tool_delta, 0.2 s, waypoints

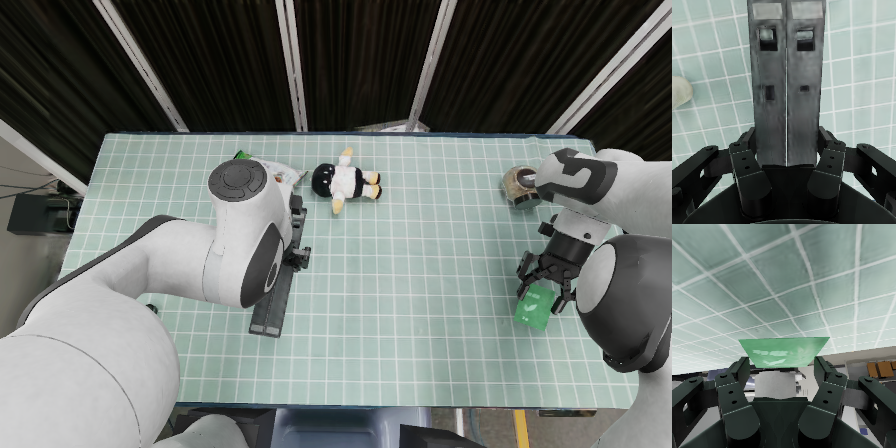R 442 783 154, -32 61 -72, 91 -2 -42, 64. L -109 701 212, 2 100 -2, 99 -2 -15, 57. Camera 852, 0 92 39, 100 0 0

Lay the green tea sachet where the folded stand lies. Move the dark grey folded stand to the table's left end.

R481460510508501504500 L494458495502501505460
